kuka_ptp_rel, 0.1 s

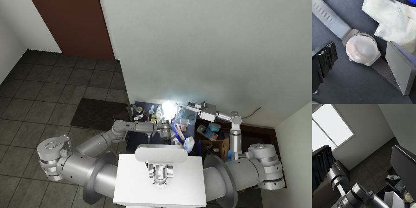R joints 111 -67 -81 -109 82 70 -7, 427 -185 488, 33 94 -2, 77 -28 -58, 60. L joints 30 107 21 -40 -72 63 -39, 397 -67 52, 10 -10 -99, -71 -71 0, 53. Camera -172 11 1486, 52 2 -86, 3 -100 0

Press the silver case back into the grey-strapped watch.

R: GRIP(60.4)
L: GRIP(45.9)
